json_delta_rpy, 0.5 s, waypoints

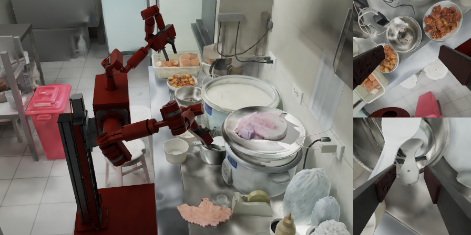R 472 -157 137, 43 23 -87, 47 -88 0, 42. L 357 425 399, 28 0 -96, -64 -74 -19, 81. Camera 116 -1551 1293, 11 82 -56, 99 -14 0

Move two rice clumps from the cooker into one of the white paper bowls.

{"right": {"position": {"x": -51.0, "y": -56.7, "z": 106.7}, "rotation": {"roll": -0.1, "pitch": 0.1, "yaw": -0.4}, "grip": 0.44}, "left": {"position": {"x": 0.1, "y": 0.0, "z": 0.0}, "rotation": {"roll": 0.0, "pitch": 0.0, "yaw": 0.1}}}
